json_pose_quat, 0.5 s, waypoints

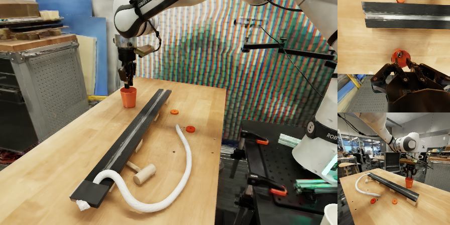R 725 -214 109, 0 0 -100, 0 100 0, 33. Camera 357 557 429, 19 -86 -48, -97 -24 4
{"arm": {"position": [0.725, -0.214, 0.109], "rotation": [0.001, 0.002, -1.000, 0.000], "gripper": 0.033}}

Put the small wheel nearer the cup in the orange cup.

{"arm": {"position": [0.519, -0.212, 0.082], "rotation": [0.000, 0.005, -1.000, -0.003], "gripper": 0.068}}
